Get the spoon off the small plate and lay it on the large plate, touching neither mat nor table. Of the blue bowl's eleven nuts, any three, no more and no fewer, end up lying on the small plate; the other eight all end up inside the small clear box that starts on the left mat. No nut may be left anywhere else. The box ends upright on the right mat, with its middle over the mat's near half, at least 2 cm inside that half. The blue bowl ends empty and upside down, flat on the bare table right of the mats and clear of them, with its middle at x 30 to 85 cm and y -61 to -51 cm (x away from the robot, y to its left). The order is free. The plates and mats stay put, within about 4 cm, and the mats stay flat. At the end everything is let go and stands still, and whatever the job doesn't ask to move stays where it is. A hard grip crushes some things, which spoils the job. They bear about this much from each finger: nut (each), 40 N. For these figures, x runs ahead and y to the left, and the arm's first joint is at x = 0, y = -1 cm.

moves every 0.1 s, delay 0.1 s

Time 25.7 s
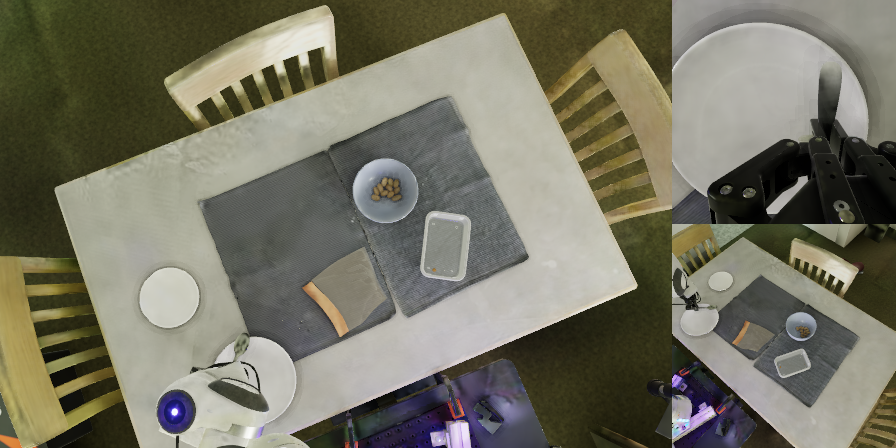C582 R442814203504600500408503538011e513665174

R522506483500500504490
R509514490499500504490
R499516497499500503490
R492517502500500503490
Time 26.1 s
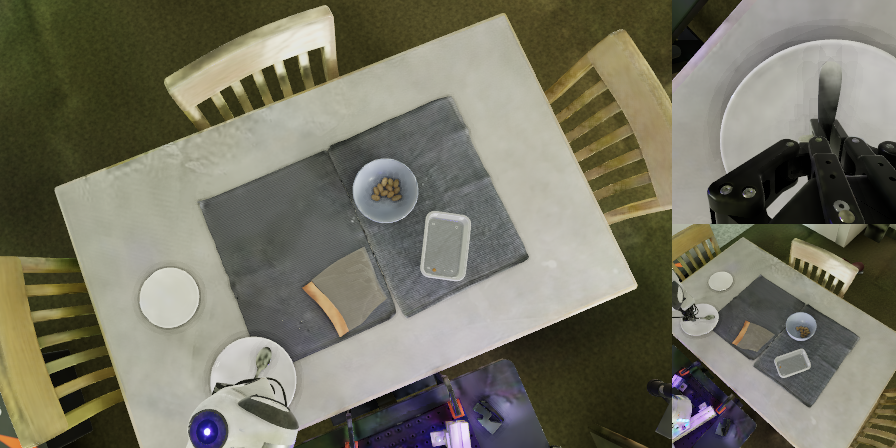C582 R453817195503600499407503537011e518661170

R488515504500500503490
R487514504500500503490
R486512503
R486510503
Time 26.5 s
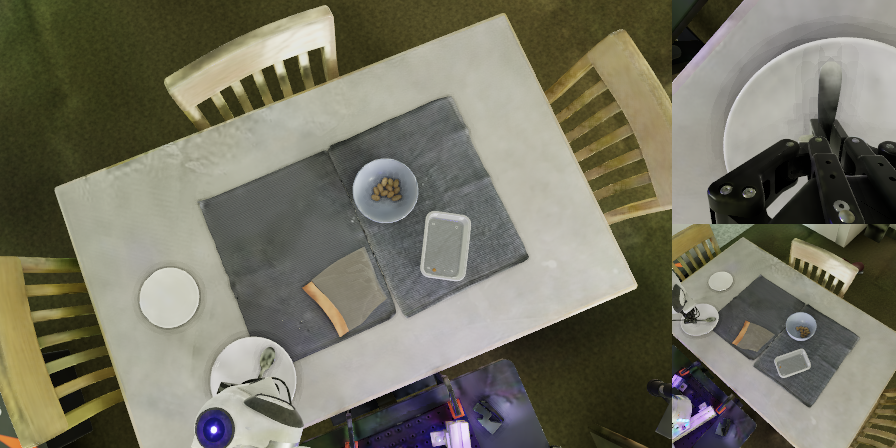C582 R454819196503600499407503537011e517662171

R485508503501500503521
R485507504501500503521
R485506503501500503521
R486506503500500502509
